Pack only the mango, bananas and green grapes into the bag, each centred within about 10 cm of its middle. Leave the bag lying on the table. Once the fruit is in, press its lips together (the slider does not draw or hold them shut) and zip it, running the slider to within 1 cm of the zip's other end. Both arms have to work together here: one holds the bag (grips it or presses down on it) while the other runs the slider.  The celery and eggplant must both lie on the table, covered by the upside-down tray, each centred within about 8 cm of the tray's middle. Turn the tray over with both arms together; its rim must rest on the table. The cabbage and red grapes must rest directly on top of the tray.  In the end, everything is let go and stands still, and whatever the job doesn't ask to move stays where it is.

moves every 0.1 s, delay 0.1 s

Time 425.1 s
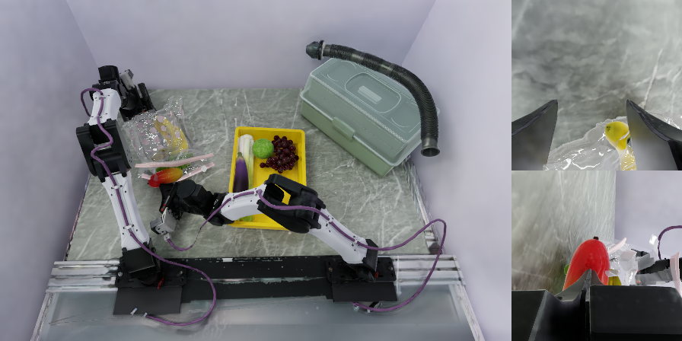C559 R427720366410535527466406507000 L402722444514581557591467524069

R501503517500502498500
R502504516500502498500
R503504517500503497500
R504505518500504497500
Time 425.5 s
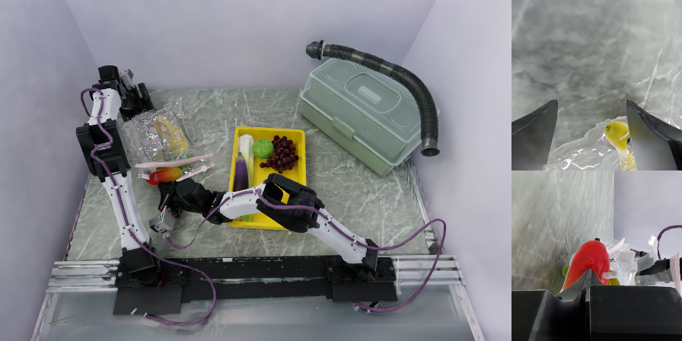C559 R426720367410534527467406507000 L402722444514581557591467524069

R504505520500505497500
R505506519500505497500
R507507522500506496500
R508508524500507496500
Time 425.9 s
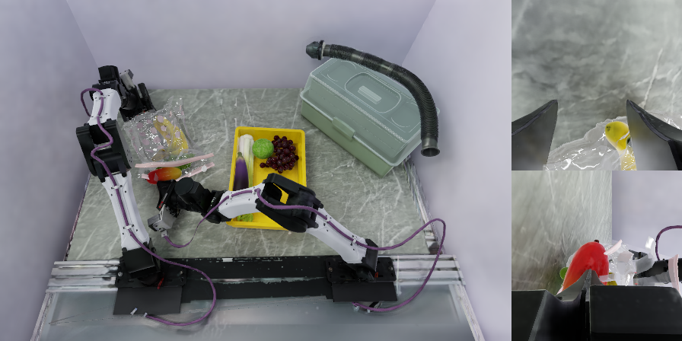C559 R425720368410533527468406507000 L402722444514581557591467524069

R509508526500508496500
R510509525500508496500
R511510524499508495500
R512510523499507495500
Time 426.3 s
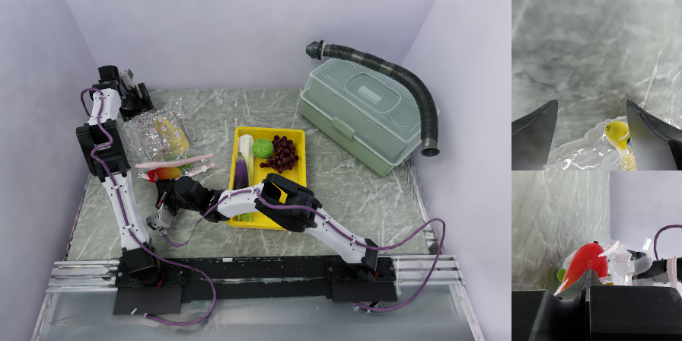C559 R424719369409532528468405507000 L402722444514581557591467524069

R512510522499507495500
R513510522499507495500
R513510522499507495500
R512510521499507495500
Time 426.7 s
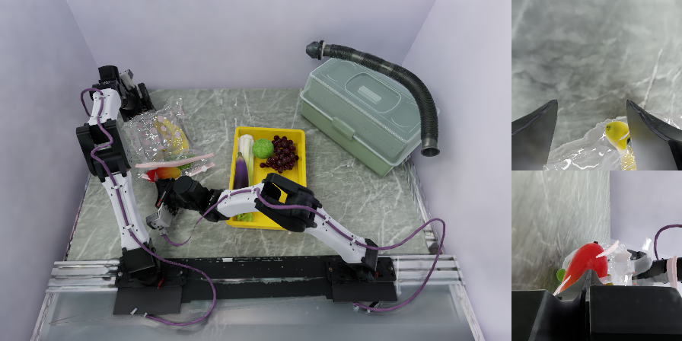C559 R424719370410533528468406507000 L402722444514581557591467524069

R512511518499506496500
R510510514500505496500
R508509509500504497500
R506509506500504498500
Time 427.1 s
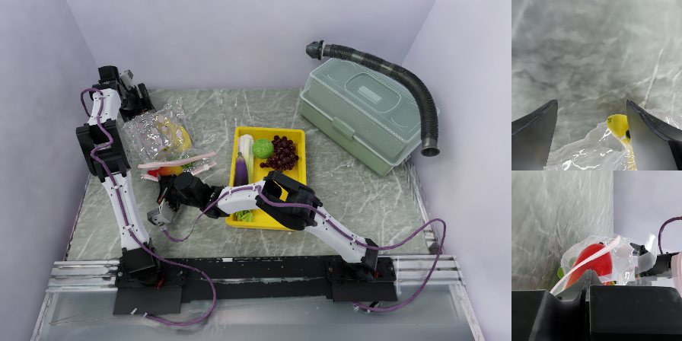C559 R425719373411534530467406508000 L402723444514581557591467524069

R506509505500503498500
R505508505500503498500
R505508504500502498500
R504508504499502498500
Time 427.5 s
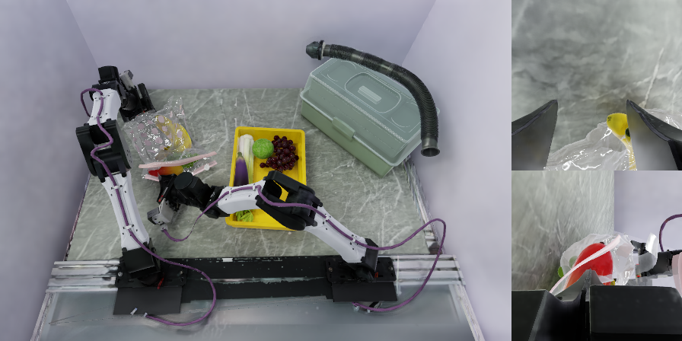C559 R425719374411534532467406508000 L402723444514581557591467525069

R504508503
R505507500500502498500
R506507498501501499500
R506506495
R507506492502501499500
R505505489503501500500
R503505487504500500500
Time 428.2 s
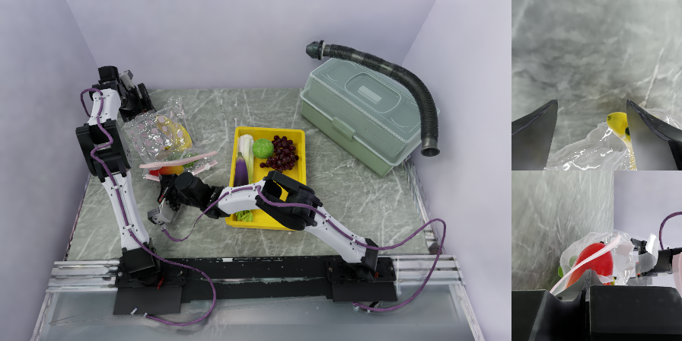C559 R426720374412534533467406508000 L402723444514581557591467525069

R501503484504500500500
R500502484504499500500
R496502482504498501500
R492501481504498502500
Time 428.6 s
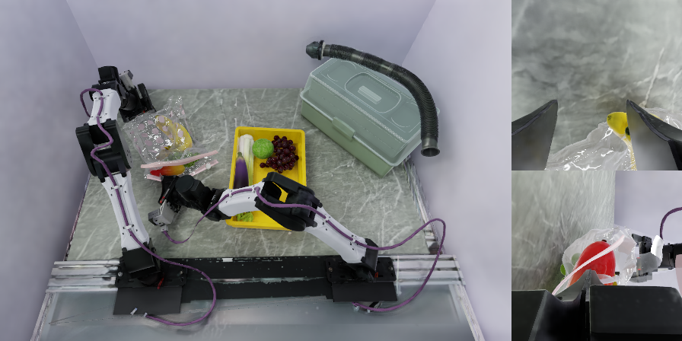C559 R427720374413533536467406507000 L402723444514581557591467525069

R489501480504497503500
R487501479504497503500
R485498482503496503500
R482491485503495505500
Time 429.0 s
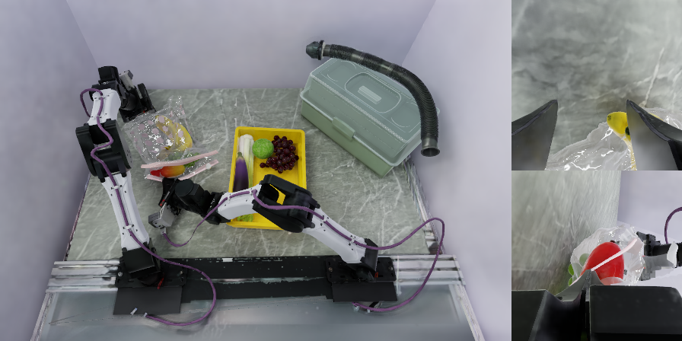C559 R427723374414533540466406506000 L402723444514581557591467525069

R481493486503494505500
R483493485503494504500
R484494487502494504500
R485495489502494503500
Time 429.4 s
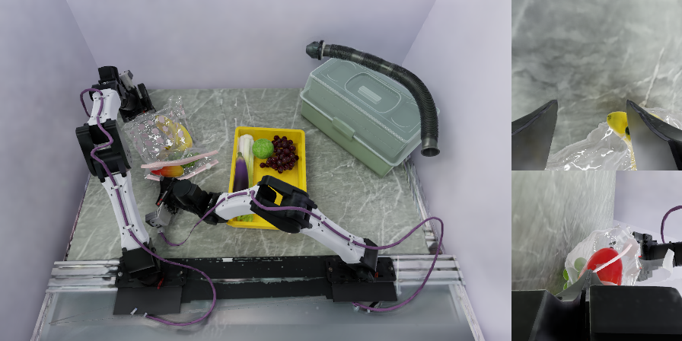C559 R425723374414531540468405505000 L402723444514581557591467525069

R485495491502494503500
R487496490502493502500
R488497491502493502500
R487498491501492501500
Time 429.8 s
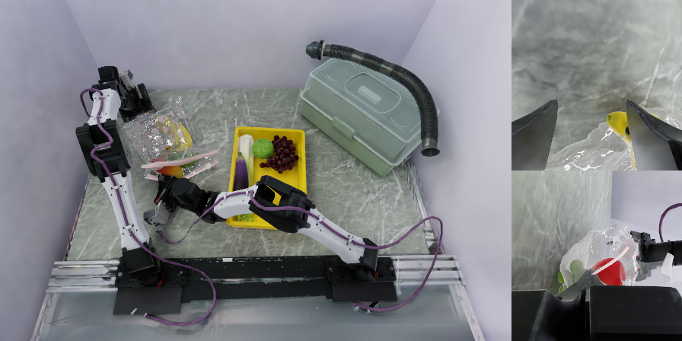C559 R424722377414529542470405505000 L402723444514581557591467525069

R485499489501492501500
R485499488501491501500
R486500487501491501500
R488500486501491501500
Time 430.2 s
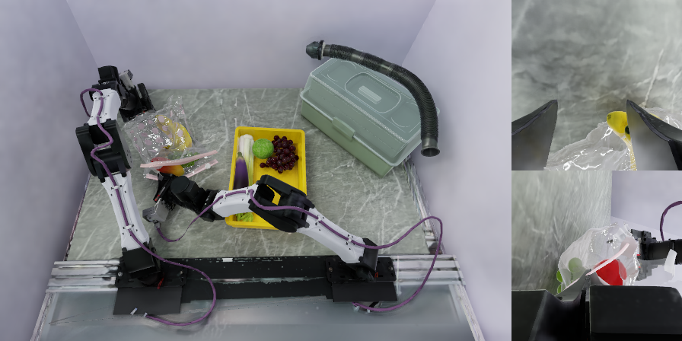C559 R423722378414530542470405505000 L402723444514581557591467525069

R488500486501491502500
R488500486501491502500
R488499486501491502500
R488499486501491502500
R488500486501491502500
R488499486501491502500
R493498483501491501500
R498497480501491501500
R503497476501491500500
R509496472500490499500
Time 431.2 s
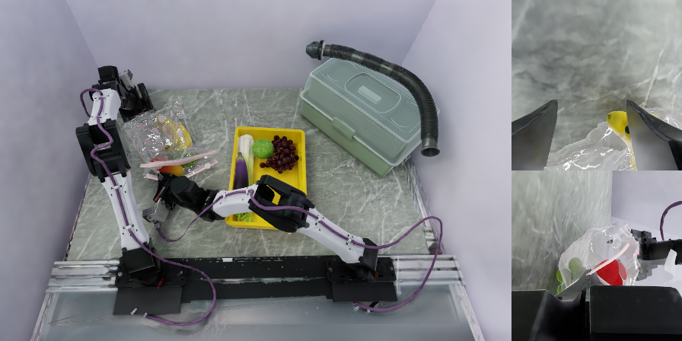C559 R424722378414529542470405505000 L402723444514581557591467525069

R513495468500490498500
R514494465499489497500
R513492463500489498500
R512490462500489499500
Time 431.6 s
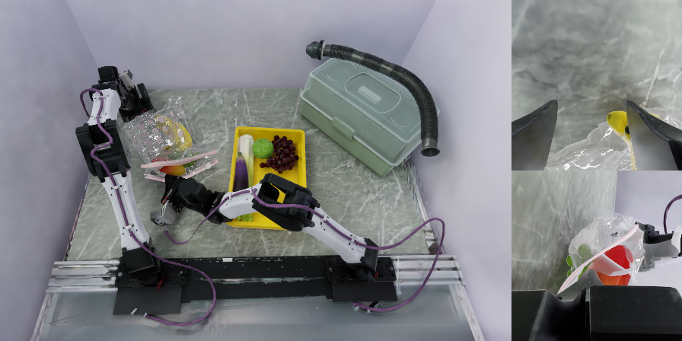C559 R430723376415531542468405505000 L402723444514581557591467525069

R511488461500489499500
R511486460499489500500
R511486459499488499500
R511485459499488500500
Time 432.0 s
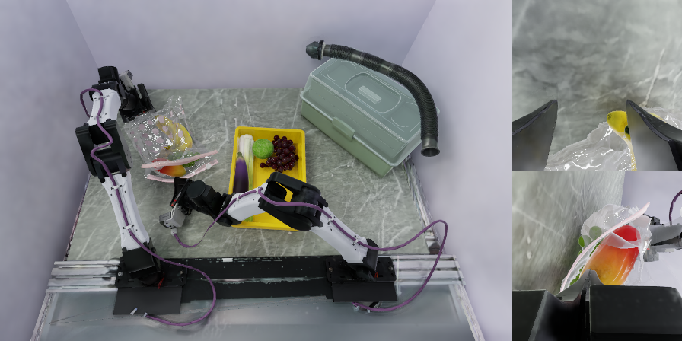C559 R438723374416534543465407506000 L402723444514581557591467525069

R503484461499488501500
R501484465499490502500
R499485468499491503500
R501485470499493503500
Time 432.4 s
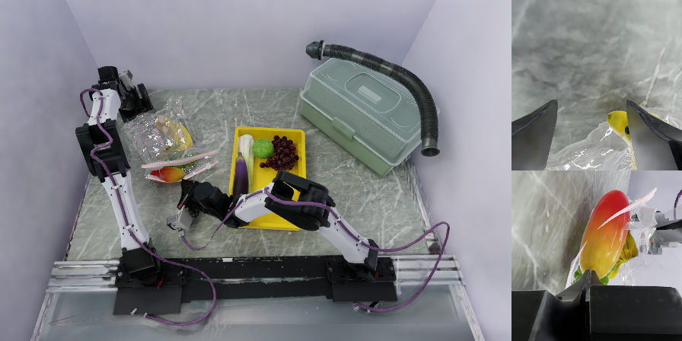C559 R443723372418537543462408507000 L402723444514581557591467525069

R498485470499492503500
R497485470498492503500
R496485471498492503500
R497485471498492504500
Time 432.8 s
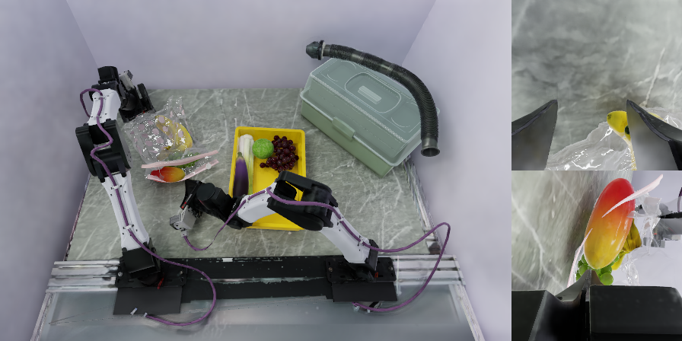C559 R447723373420538546461408507000 L402723444514581557591467525069

R498485471498492504500
R498484472498493504500
R495484472498492504500
R491483472498491505500
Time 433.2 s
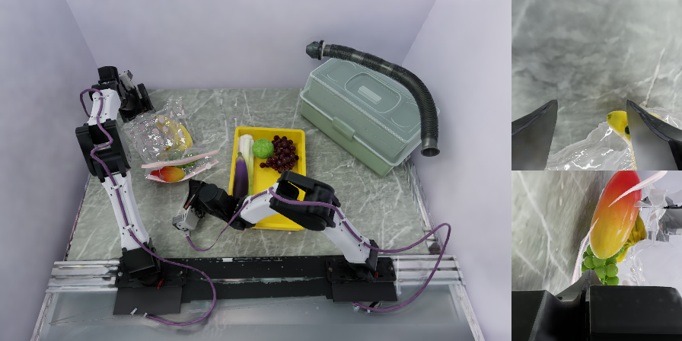C559 R450724373422540548459409509000 L402723444514581557591467525069

R487480472498490506500
R484474472499489508500
R482472472500489509500
R482471472500489509500
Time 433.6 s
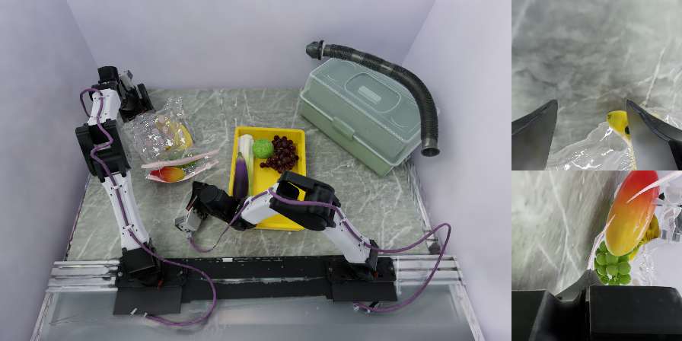C559 R452727373424543549457411511000 L402723444514581557591467525069

R482471476500490510500
R482472478500491509500
R485479483500492508500
R492491490500495504500
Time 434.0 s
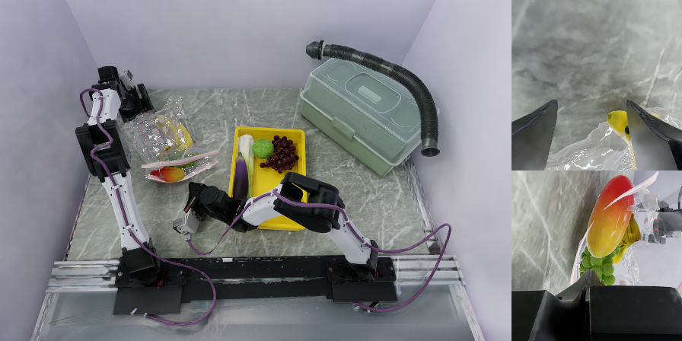C559 R448719367418537544463407508000 L402723444514581557591467525069

R498502497
R501508501
R502507502
R502507502
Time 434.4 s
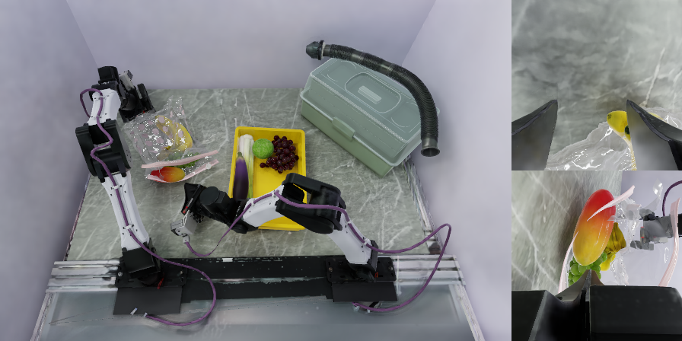C559 R447717366416535541465407507000 L402723444514581557591467525069

R502506503
R502506503
R502506502
R502506502
R502506502
R501506502
R501506501
R501506500
R500505500
R501504501
R500503500
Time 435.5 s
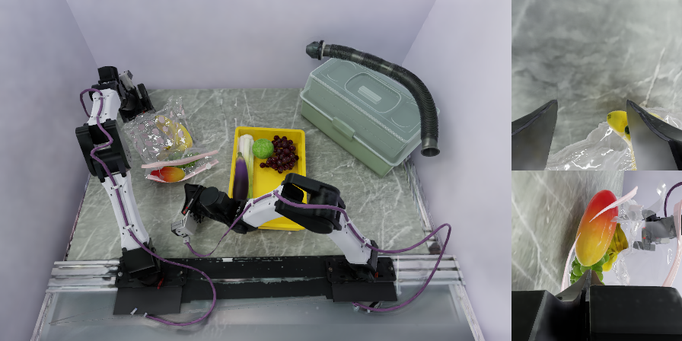C559 R448719366416536541464407507000 L402723444514581557591467525069

R500501500
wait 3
R501500503499500499500
R502501506499499498500
R503501508498499497500
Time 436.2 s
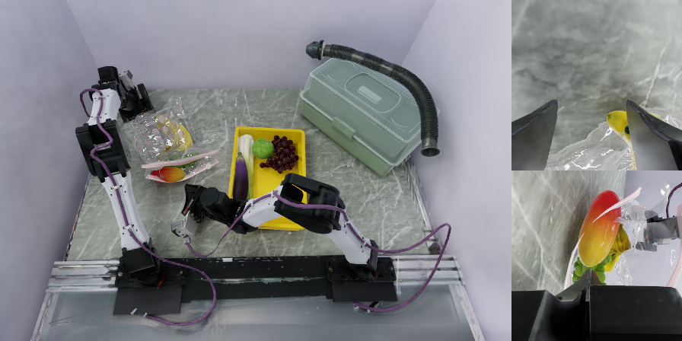C559 R448719366416537541463407508000 L402723444514581557591467525069

R504499510498499497500
R503497511498498498500
R500493507
R498490506499497500500
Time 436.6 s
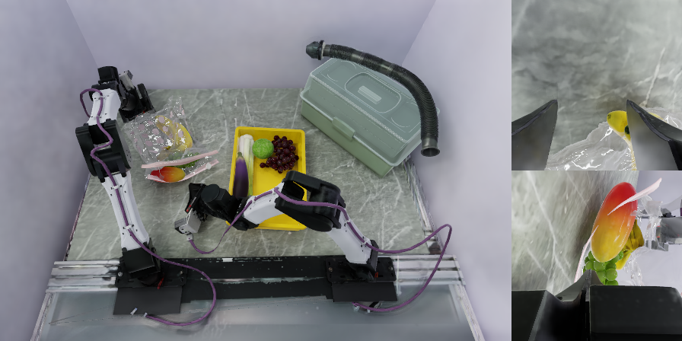C559 R450723369419542541459410511000 L402723444514581557591467525069

R497488506499497500500
R497487508499497499500
R497485510
R496481512500497501500
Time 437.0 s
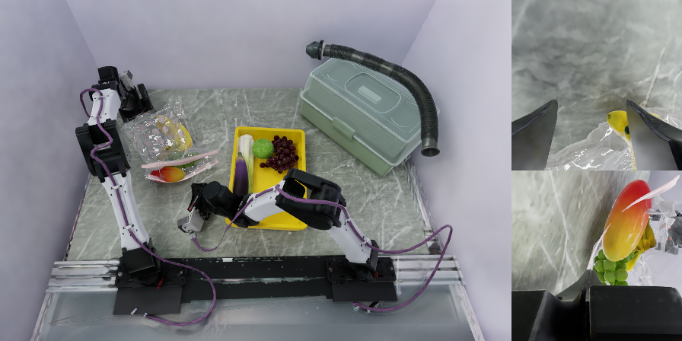C559 R452726371420547539455412513000 L402723444514581557591467525069

R495479509500497502500
R492479508500497502500
R490478508501497503500
R489478509501498504500
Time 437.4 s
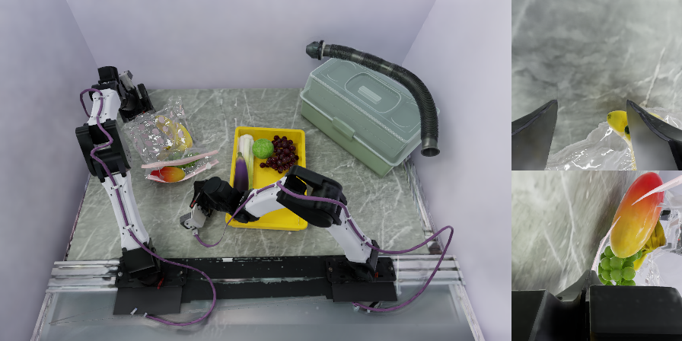C559 R453726373421549537452413514000 L402723444514581557591467525069

R490479509502498504500
R491482510502498504500
R489483511502499504500
R488483513502499504500
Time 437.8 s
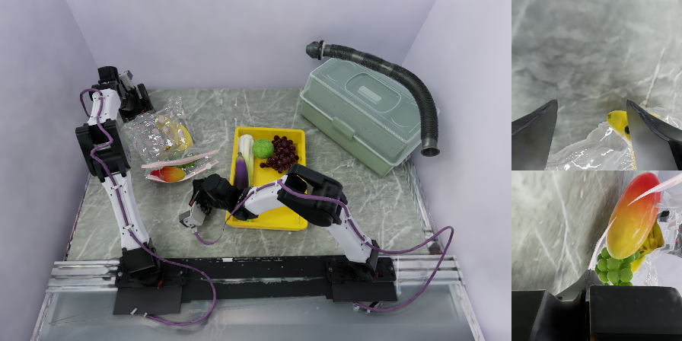C559 R452726374421550536452413514000 L402723444514581556591467525069

R488483513503499504500 L499499501
R487484512503499505500 L499498502
R486484512503499505500 L499498502
R484484511503499506500 L499498502
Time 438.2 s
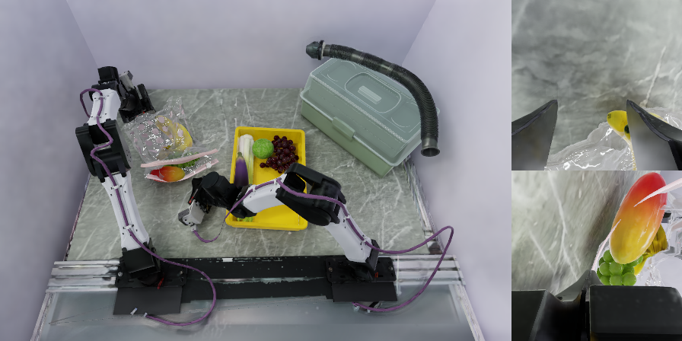C559 R451727375421550536452414514000 L402723443514582556591467525069

R482482510504499506500 L499498502
R482481508504500506500 L499498502
R481480506504500507500 L499498502
R483479505504500506500 L499498503
